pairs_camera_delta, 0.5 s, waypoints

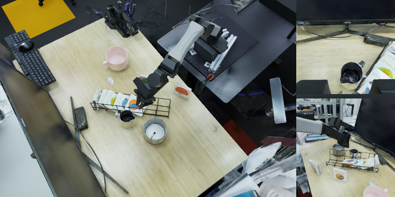R -41 35 1212, -69 65 30, -55 -75 37, 22. Camera 1245, 0 -45 -89

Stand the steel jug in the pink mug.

position x=-40 y=+69 z=+24 rotation rx=-0.7 ry=-1.2 rz=+0.0 grip=-1
